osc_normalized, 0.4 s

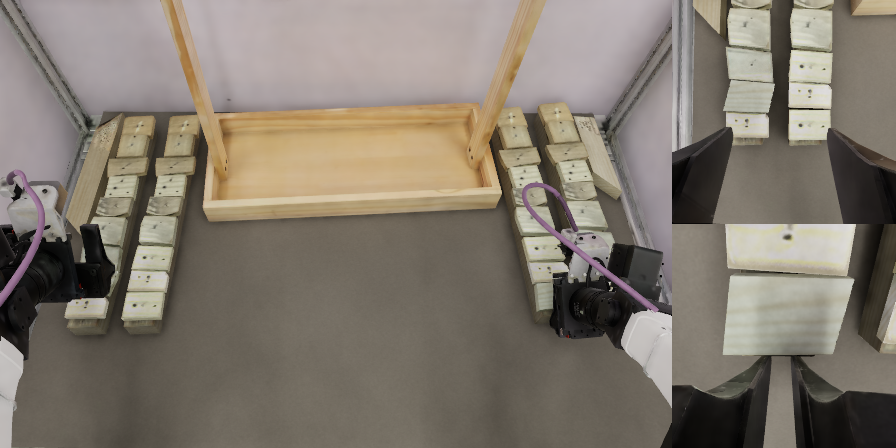R 287 -365 39, 50 7 -87, 11 -99 -1, 17. L 304 387 197, 76 1 -65, 2 -100 0, 79. Camera -20 6 875, 51 1 -86, 1 -100 -1

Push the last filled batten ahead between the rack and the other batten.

[-0.051, 0.006, -0.075, 0.016, 0.056, -0.007, 0.64, 0.000, 0.000, 0.000, 0.000, 0.000, 0.000, -0.82]
